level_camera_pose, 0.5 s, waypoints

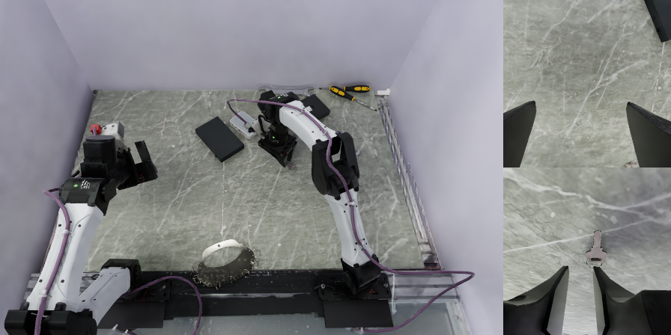R 133 915 575, 1 100 -1, 59 0 81, 25. L -285 761 432, 2 69 73, 96 -23 19, 88. Camera 957, 2 86 51, 100 -3 0
R533729394501600499559500581025 L429690358502569573596477519088

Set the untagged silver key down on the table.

R534733398501600499558501581024
